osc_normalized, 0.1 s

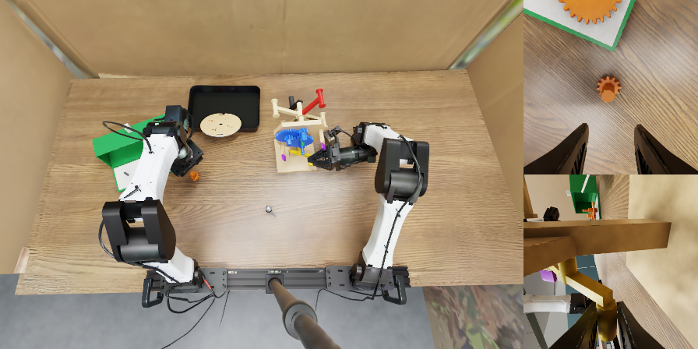R 364 -125 68, -5 97 -23, 1 -23 -97, 14. L 339 267 103, 5 6 -100, 70 -71 -1, 37. Camera 33 34 893, 33 1 -94, -1 -100 -1

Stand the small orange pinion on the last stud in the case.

[0.005, -0.006, -0.011, -0.003, -0.010, -0.003, 1.00, 0.004, 0.017, -0.020, -0.028, 0.029, 0.037, 0.15]
